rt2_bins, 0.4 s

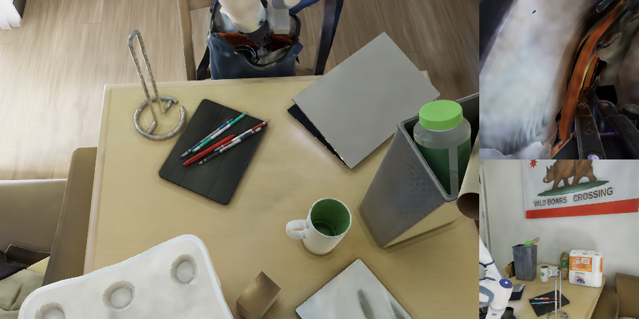R 389 82 -35, -20 35 -91, 98 15 -16, 6. Camera 1281 112 974, -45 -6 -89, -14 99 0

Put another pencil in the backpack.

0 128 128 128 128 128 128 199
